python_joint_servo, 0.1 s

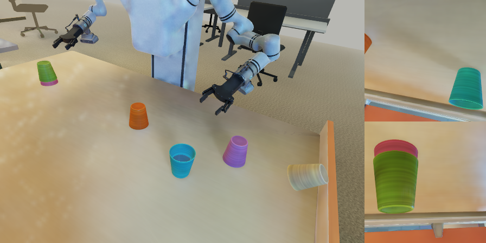R joints -30 50 -148 -106 -122 51 -7, 253 -346 185, 91 24 -34, -24 97 5, 63. L joints 30 -103 53 84 75 74 68, 274 418 163, 86 -30 -42, 21 95 -25, 63. Camera 852 616 513, -73 -37 -58, -50 86 8
right.servo_j([-0.518, 0.874, -2.581, -1.851, -2.123, 0.888, -0.115])
right.gripper.move(0.063)
left.servo_j([0.521, -1.795, 0.933, 1.467, 1.302, 1.300, 1.183])
left.gripper.move(0.063)

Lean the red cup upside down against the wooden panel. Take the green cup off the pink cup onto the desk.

right.servo_j([-0.569, 0.855, -2.566, -1.864, -2.070, 0.878, -0.137])
right.gripper.move(0.064)
left.servo_j([0.495, -1.797, 0.945, 1.426, 1.286, 1.345, 1.249])
left.gripper.move(0.064)
